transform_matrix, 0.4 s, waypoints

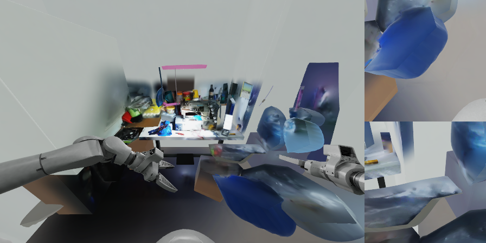R 418 -553 230, 79 -25 -57, -30 -95 0, 119. L 385 73 133, 12 -68 -72, -98 -18 0, 119. Base. Camera 47 26 659, 87 0 -49, 0 -100 0
right matrix: 0.539 -0.302 0.786 0.418 -0.173 -0.953 -0.248 -0.553 0.824 -0.003 -0.567 0.230; gripper: 0.119
left matrix: 0.132 -0.984 0.122 0.385 -0.709 -0.180 -0.682 0.073 0.693 0.003 -0.721 0.133; gripper: 0.119
base: 0.000 0.000 0.000

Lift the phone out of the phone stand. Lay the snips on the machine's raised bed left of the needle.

right matrix: 0.538 -0.304 0.786 0.418 -0.174 -0.953 -0.249 -0.553 0.825 -0.003 -0.566 0.230
base: 0.018 0.006 -0.002
